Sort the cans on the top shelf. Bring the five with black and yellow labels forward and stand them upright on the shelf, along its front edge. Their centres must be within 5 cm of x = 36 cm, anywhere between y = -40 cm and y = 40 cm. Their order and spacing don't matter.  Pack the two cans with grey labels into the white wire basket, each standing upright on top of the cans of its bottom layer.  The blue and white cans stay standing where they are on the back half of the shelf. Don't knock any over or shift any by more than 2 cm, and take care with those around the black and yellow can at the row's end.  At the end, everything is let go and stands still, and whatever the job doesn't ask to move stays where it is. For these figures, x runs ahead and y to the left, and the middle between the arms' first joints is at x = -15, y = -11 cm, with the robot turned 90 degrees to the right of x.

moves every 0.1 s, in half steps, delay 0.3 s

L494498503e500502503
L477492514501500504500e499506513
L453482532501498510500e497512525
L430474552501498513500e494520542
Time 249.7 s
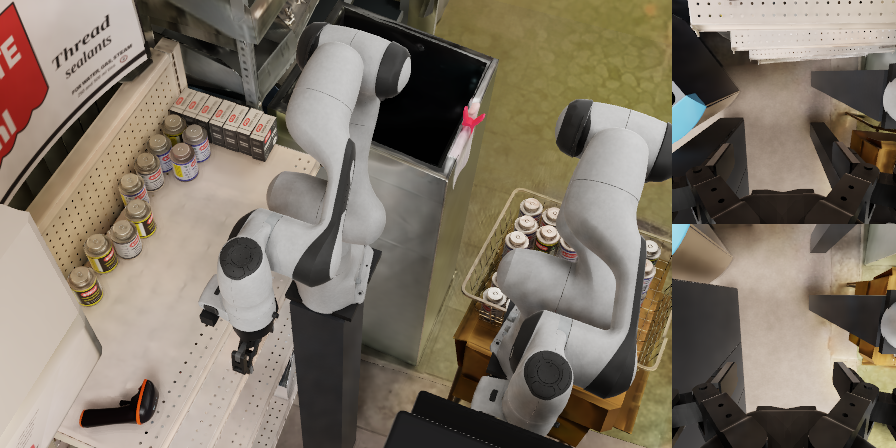C557 R578870372500600502539499592085e624785480 L464868418501600499538501592085e509786530

L418470567501498516500e491528554
L405474580503498517500e486534559
L399476591504498518500e483540565
L393480603506500520500e480546571
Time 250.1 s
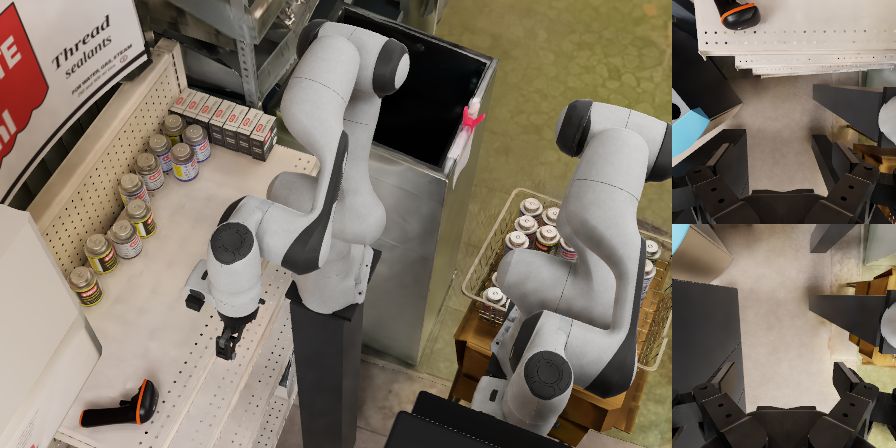C557 R578870372500600502539499592085e624785480 L451864428492600500537503593085e508789536

L390488611506500520500e478554572
L393498614507500518500e476560572
L399510614507502516500e471564568
L405518608508502514500e470568563
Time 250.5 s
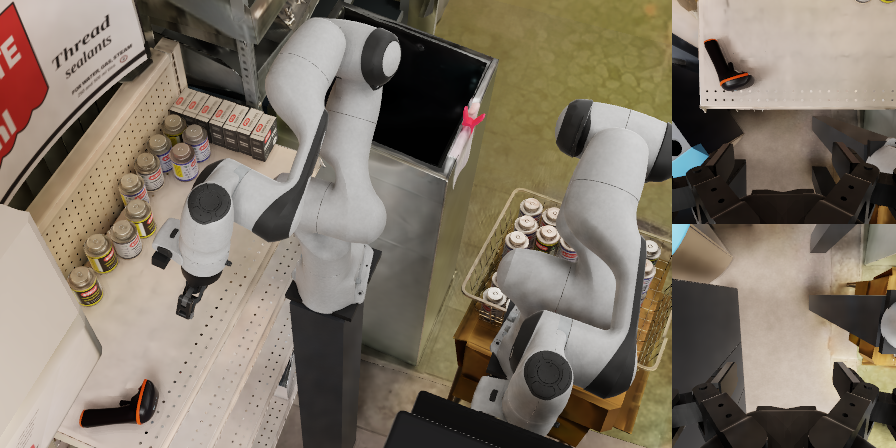C557 R578870372500600502539499592085e624785480 L429859448478597504537505593085e505798548

L415528601508500511500e470570558
L425536592507500510500e471568551
L435540579507502510500e476566544
L446538565507502507500e477558534
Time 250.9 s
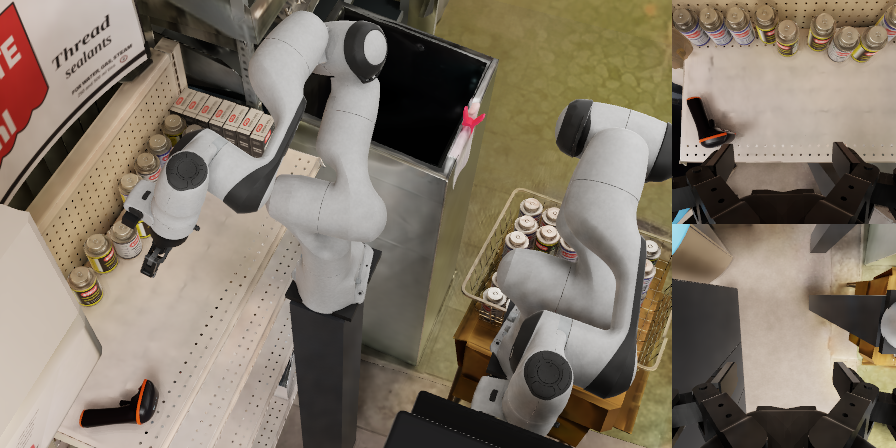C557 R578870372500600502539499592085e624785480 L409862471468594510537503593085e501811561

L459534549507500504500e477546525
L472524534e484536518
L483514520503500503500e491524511
L493506507e496510504
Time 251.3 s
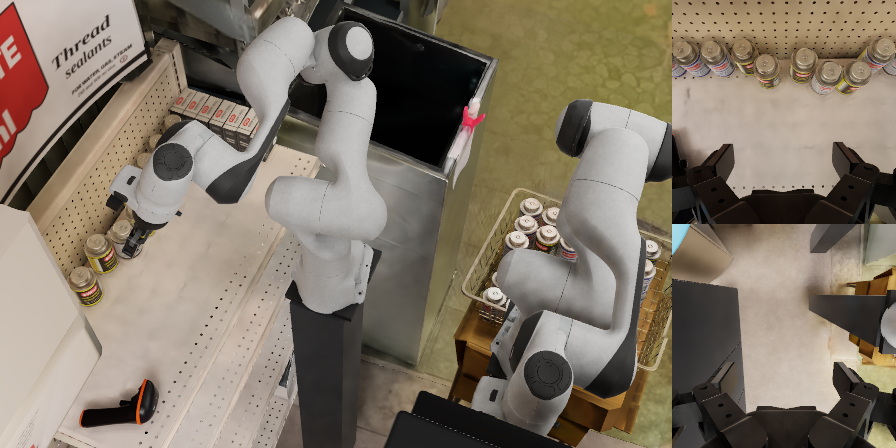C557 R578870372500600502539499592085e624785480 L398870485464592514538501592085e497822568

hold
hold
hold
hold
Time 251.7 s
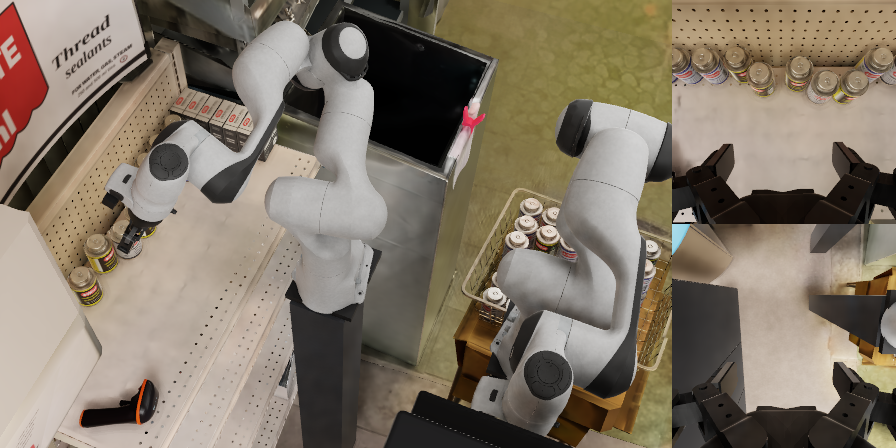C557 R578870372500600502539499592085e624785480 L396872488463592515538500592085e496825570

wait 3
L480518503500500500469
L460538503500500500469
L446552500500500500472
L448548498500500500482
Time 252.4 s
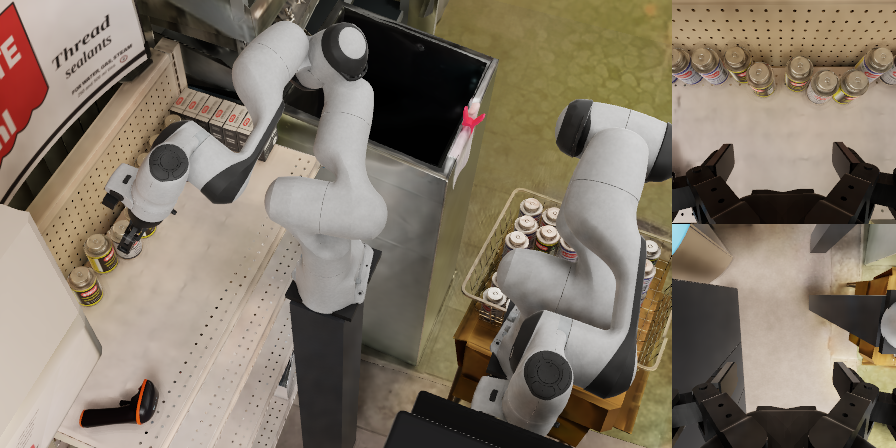C557 R578870372500600502539499592085e624785480 L395873488463591516538500592082e494825570

L449544500500500500491
L449546503
L449548503
L449548500
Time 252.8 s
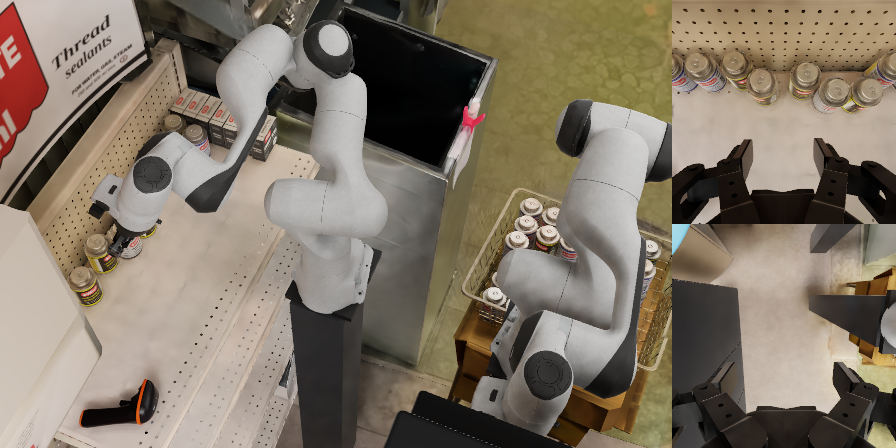C557 R578870372500600502539499592085e624785480 L384883489463592516539499592054e487824569

L448546501
L448546501
L450546501
L450548501
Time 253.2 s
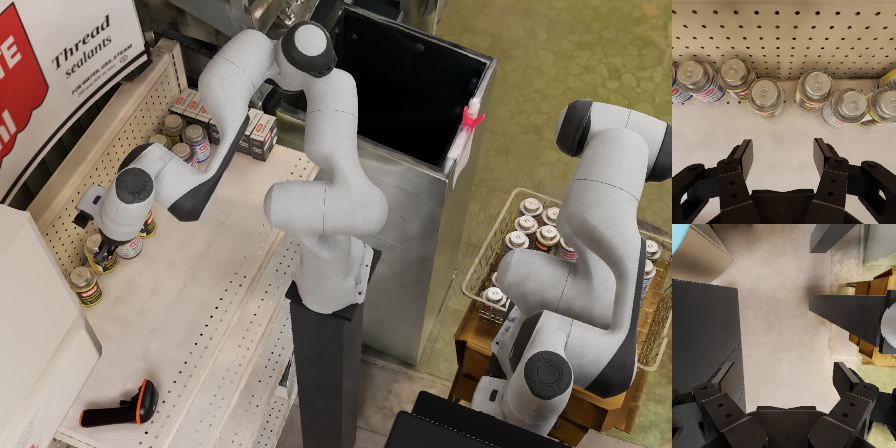C557 R578870372500600502539499592085e624785480 L374893490463592516539499592054e479824567

L453544501
L459536501
L469526500
L483514500
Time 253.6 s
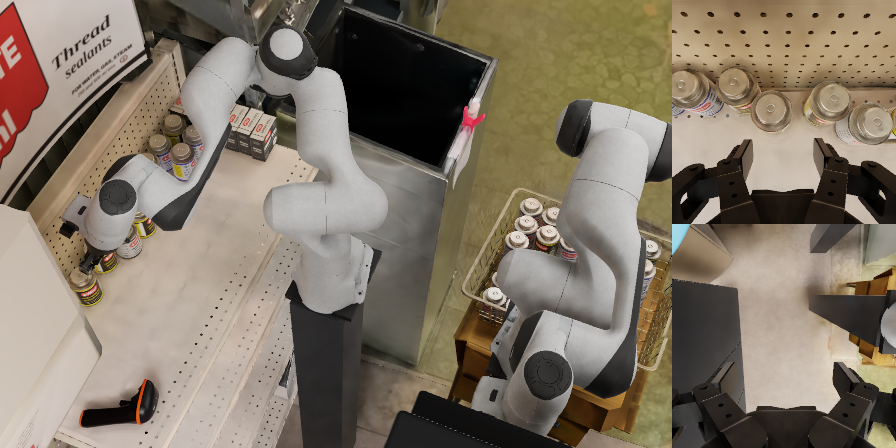C557 R578870372500600502539499592085e624785480 L365903490463592516539499592054e470826566

L486512500
L486512500
L483516500
L484514498
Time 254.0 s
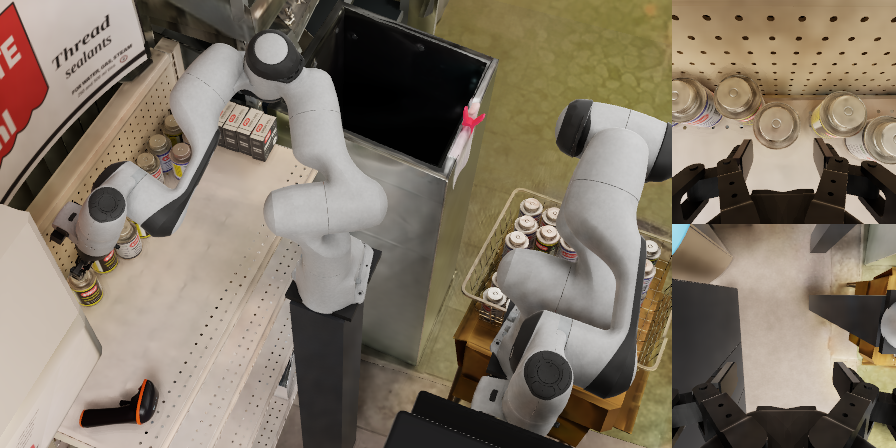C557 R578870372500600502539499592085e624785480 L360907490463592516539499592054e465827564

L487510499
L489508500
L490510499
L490510499
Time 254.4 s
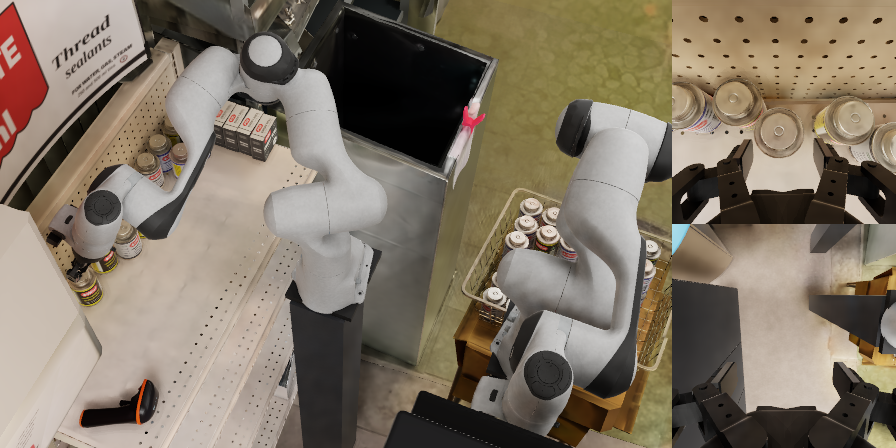C557 R578870372500600502539499592085e624785480 L357910491463592516539499592054e463828564

L493504499
L496500499
hold
hold
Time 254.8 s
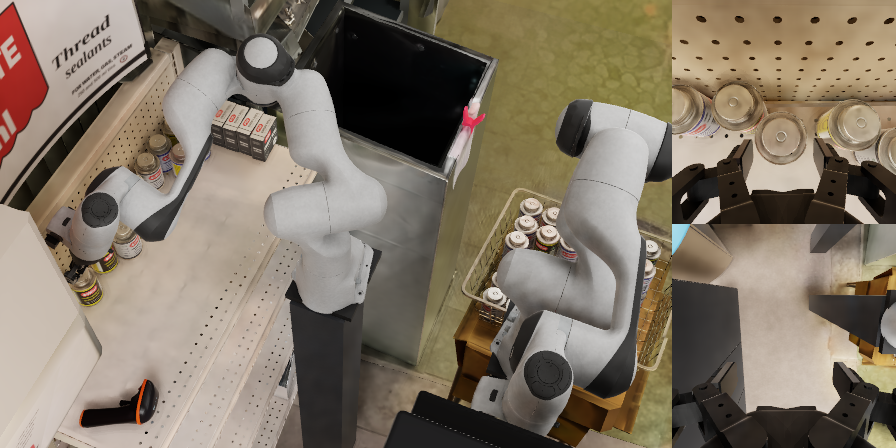C557 R578870372500600502539499592085e624785480 L355911491463592516539499592054e461829563

hold
L496516501
L491530503
L490534501
L489526500
L492516500
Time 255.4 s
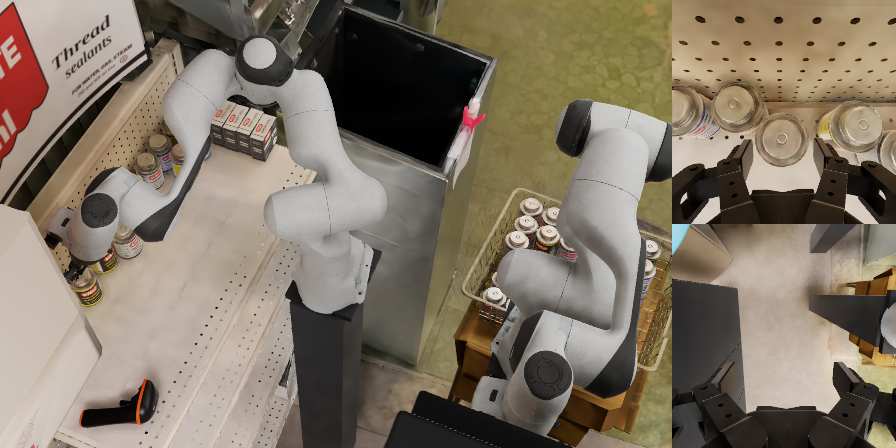C557 R578870372500600502539499592085e624785480 L355914491463592516539499592054e461830563

L493516501
L494514500
L496508501
L496508501
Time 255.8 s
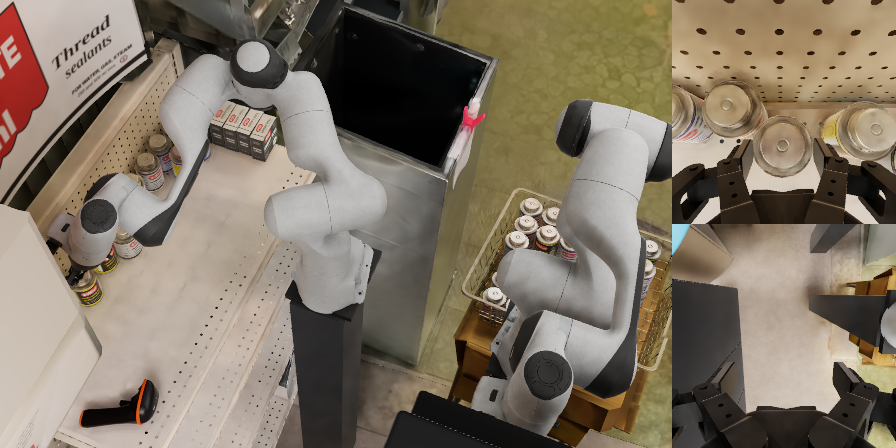C557 R578870372500600502539499592085e624785480 L353919491463592516538499592054e459832563

L496512501
L494514500
L494508500
hold
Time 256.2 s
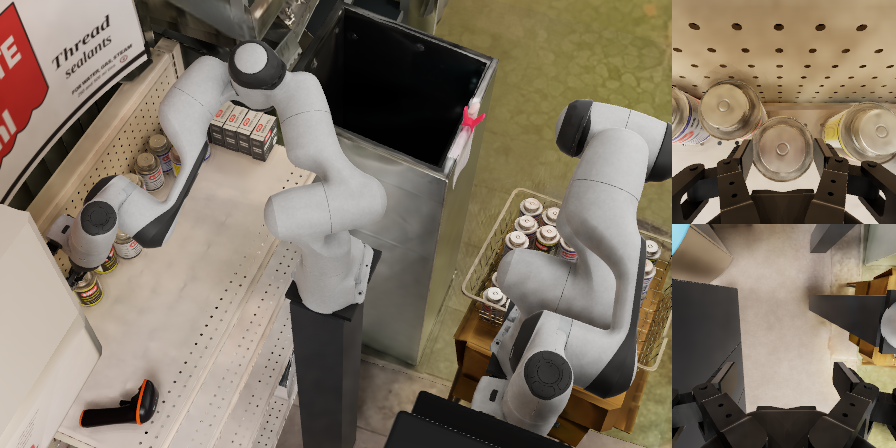C557 R578870372500600502539499592085e624785480 L353921492463592516538499592054e458833563

hold
hold
hold
L500500500499500501472
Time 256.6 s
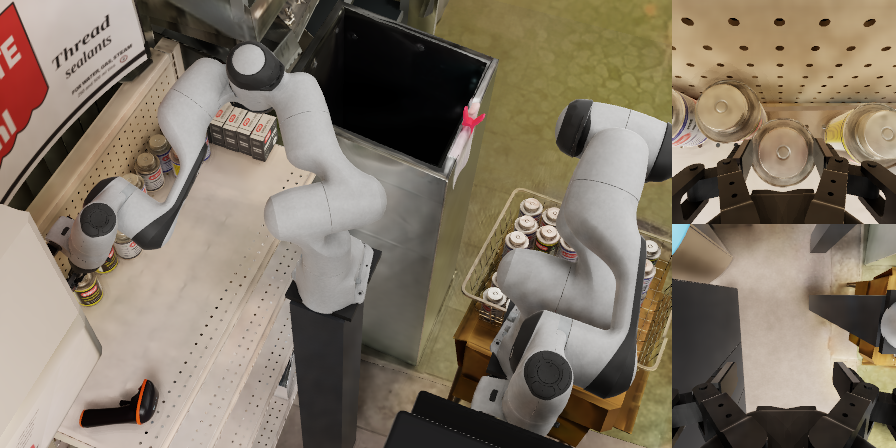C557 R578870372500600502539499592085e624785480 L352922491463592516538500592054e457834563

L500500500499500501472
L501502501500500500476
L503502500500500500485
L501502499500500500485
L501504499500500500485
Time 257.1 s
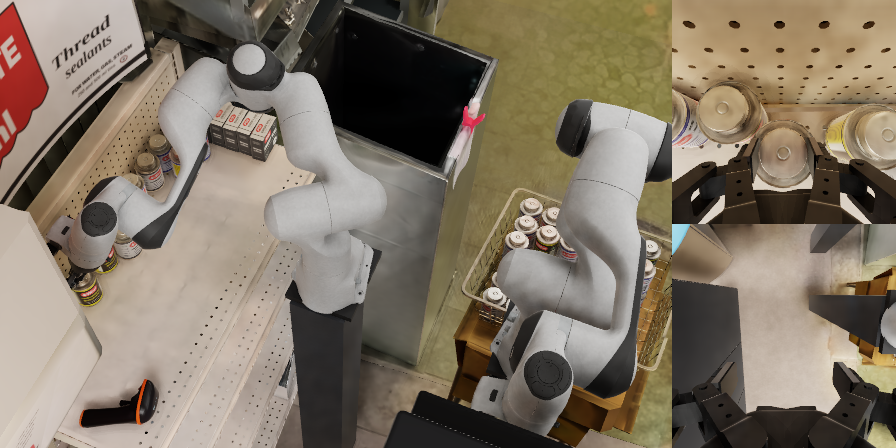C557 R578870372500600502539499592085e624785480 L352921492462591515538500592041e458834564

L516490496
L528478492
L550472485500506500490
L555468482501512501490
L562476475501514501490
L562482472500516500490
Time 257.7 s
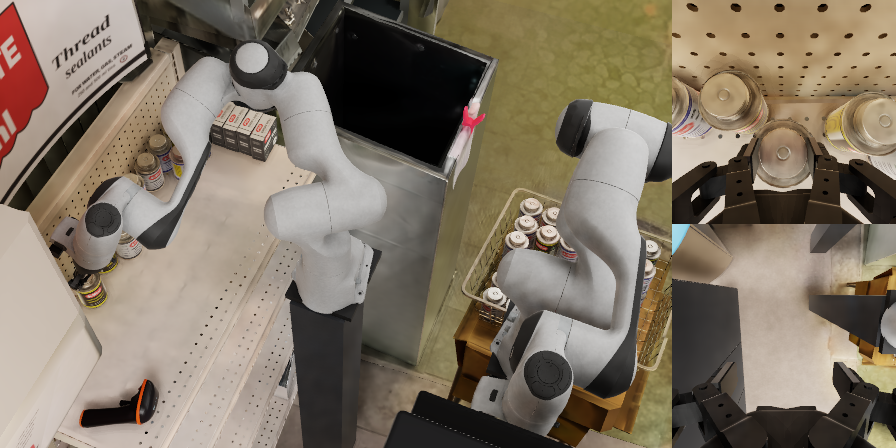C557 R578870372500600502539499592085e624785480 L357919490463592515540501592041e460833564

L560484475500518500490
L560484475501518501490
L547480468501518501490
L536478465501518501490
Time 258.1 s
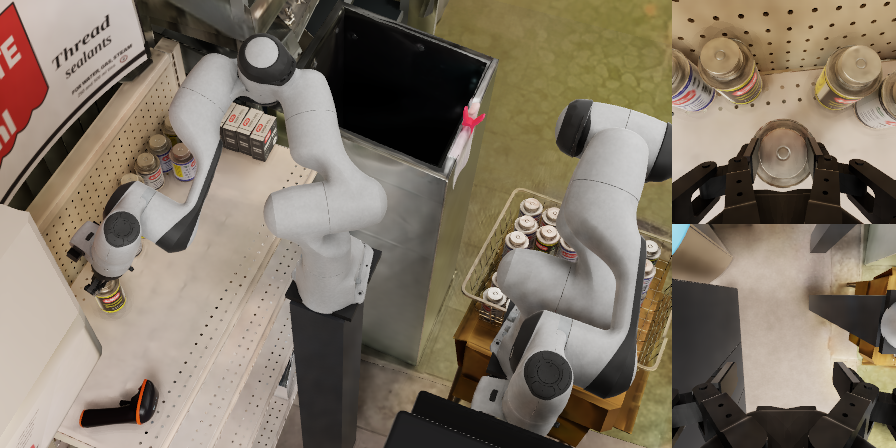C557 R578870372500600502539499592085e624785480 L371917484466592519550500586041e462828563

L530482462501518501490
L537488461501518501490
L554496466501518501490
L558496473501516501490
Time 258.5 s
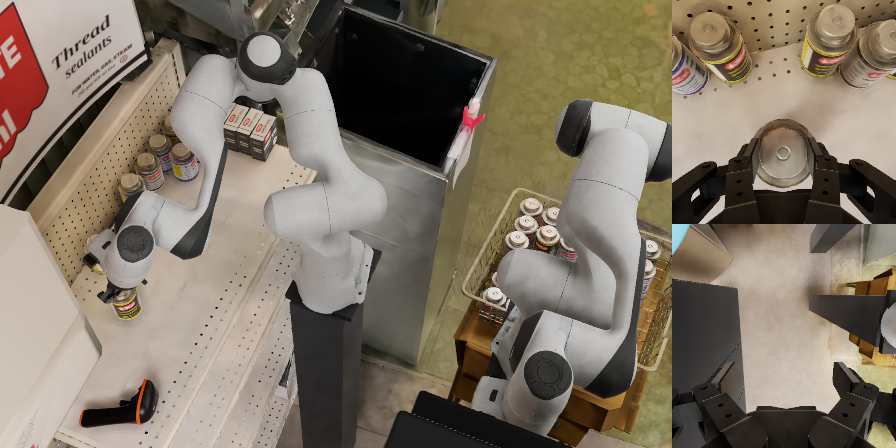C557 R578870372500600502539499592085e624785480 L380914477468592524561500579041e461825561

L561500476501516501490
L557502475500516500490
L533498482501510501490
L526500486501508501490
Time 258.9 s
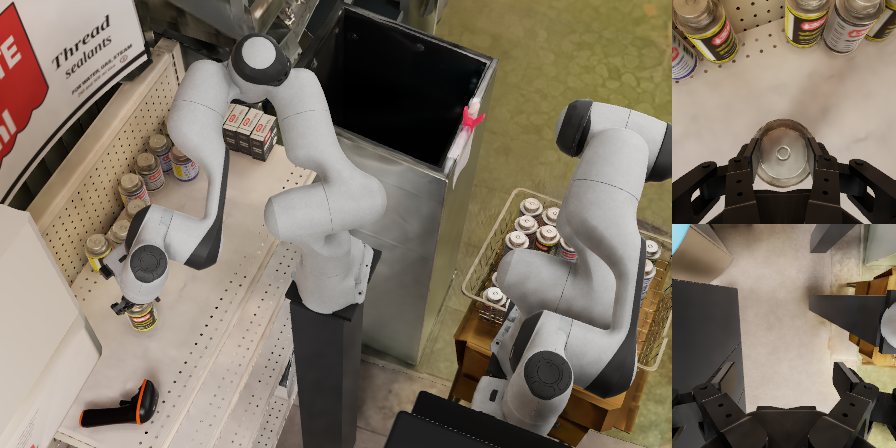C557 R578870372500600502539499592085e624785480 L392915471472592528571500571041e457823558

L524502490501508501490
L531506489500508500490
L520502489
L510504493
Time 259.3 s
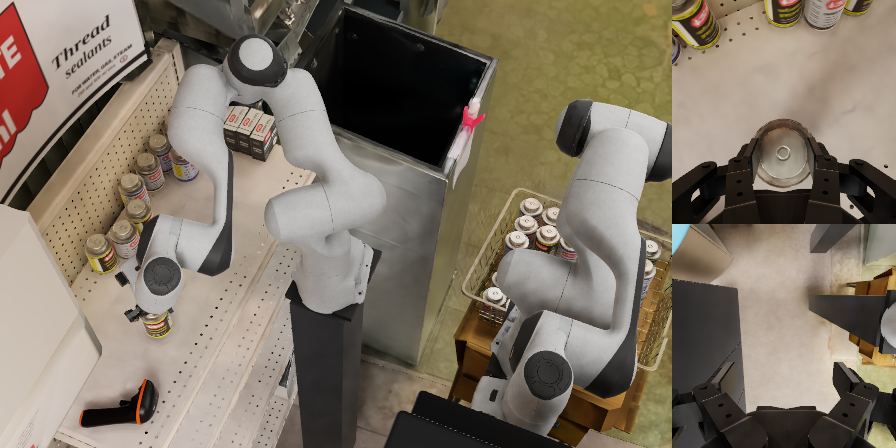C557 R578870372500600502539499592085e624785480 L400917468474592530576500565041e455821556

L509506494
L509508494
L506504494
L501502496
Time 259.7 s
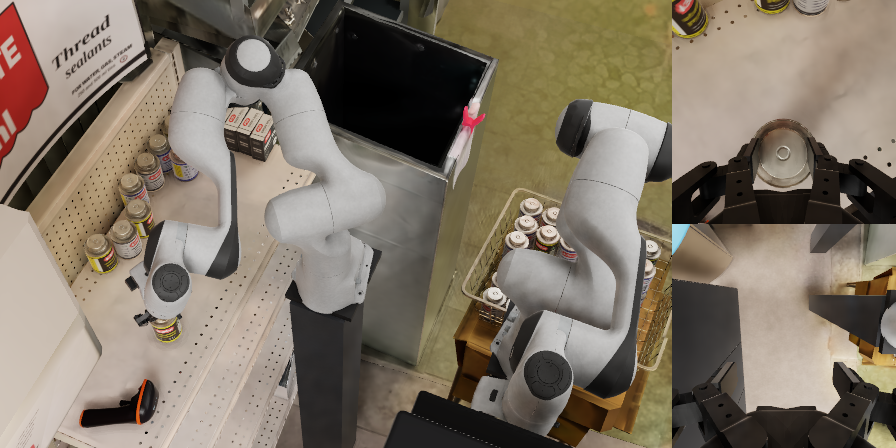C557 R578870372500600502539499592085e624785480 L404919466475592531577500564041e454821555

L500504497
L499508496
L497508497
L497502497
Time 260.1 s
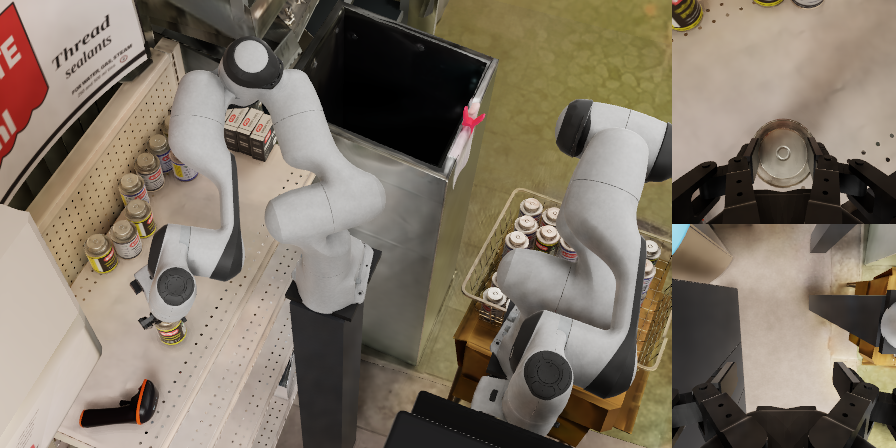C557 R578870372500600502539499592085e624785480 L405920466475592531577500564041e453821554

hold
hold
hold
hold
